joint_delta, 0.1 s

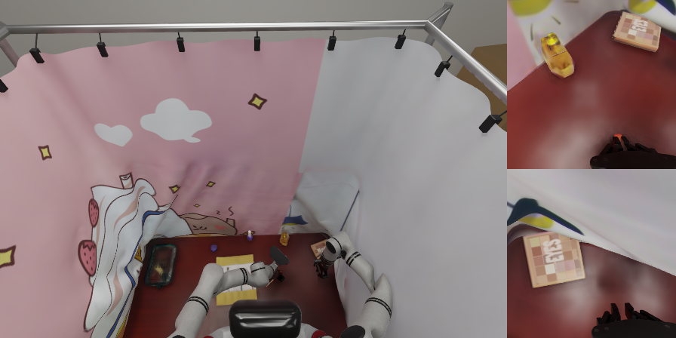R joints 41 81 -125 -72 68 78 111, 341 -290 70, 0 0 -100, -98 -18 0, 15. L joints -75 -123 155 44 121 36 -207, 363 -107 11, 28 -33 -90, -76 -65 1, 5. Camera -56 33 1316, 64 -2 -77, -3 -100 0

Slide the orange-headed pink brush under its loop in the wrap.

R500500500500500500500501 L490504519502492494486495
